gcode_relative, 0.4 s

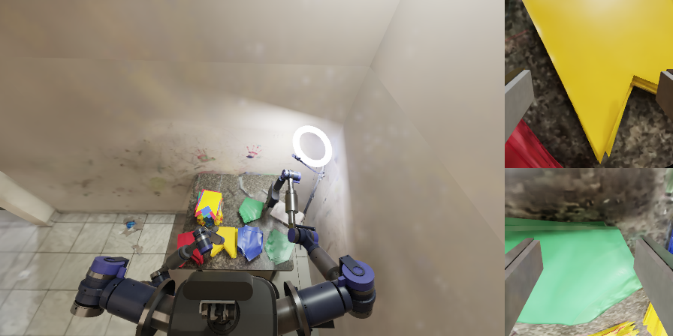R 582 -179 110, -18 29 -94, -97 11 22, 50. L 356 133 131, 29 -11 -95, -44 -90 -3, 68. Camera -96 -66 1356, 63 -1 -78, 1 -100 2

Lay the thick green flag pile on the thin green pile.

T1 G91 G1 X3.1 Y-0.1 Z-2.1 A1.2 B0.1 C-2.5 S49.8
T2 G91 G1 X0.0 Y0.0 Z0.0 A0.0 B0.0 C0.0 S67.3
